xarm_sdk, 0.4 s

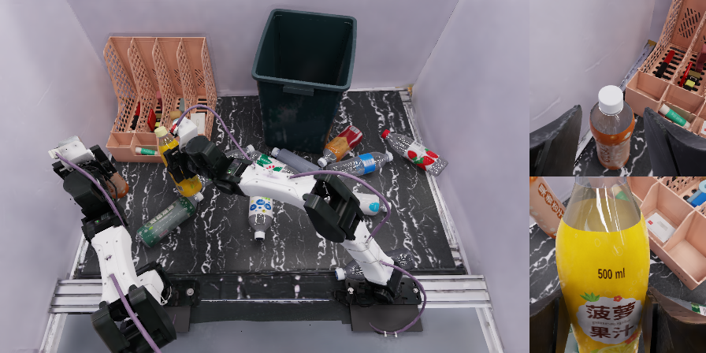R 330 267 184, 56 76 -31, 76 -63 -16, 52. L 288 479 263, 85 52 -1, 52 -85 0, 55. Camera -179 4 954, 51 1 -86, 0 -100 -2
right.set_servo_cartesian([329.8, 267.2, 184.2, -153.5, -69.4, 25.6])
right.set_gripper_position(500)
left.set_servo_cartesian([288.5, 478.7, 262.9, -156.6, -89.5, 8.1])
left.set_gripper_position(528)

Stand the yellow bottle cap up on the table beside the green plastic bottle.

right.set_servo_cartesian([336.9, 306.0, 196.4, -27.4, -85.6, -97.6])
right.set_gripper_position(119)
left.set_servo_cartesian([288.5, 478.6, 262.7, -158.2, -89.4, 9.6])
left.set_gripper_position(536)
